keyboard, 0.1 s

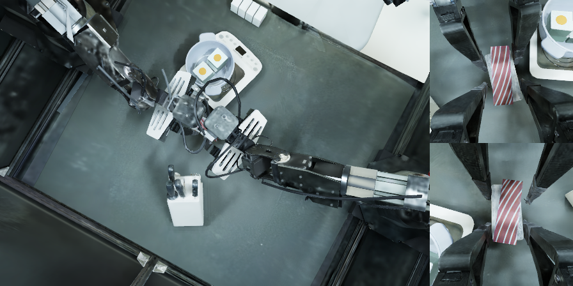R -39 678 106, 59 76 -27, -45 3 -89, 36. L -2 662 85, -55 73 41, 60 0 80, 37. Camera 778, 0 100 9, 100 0 0

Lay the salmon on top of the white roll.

R> x36 L> x37
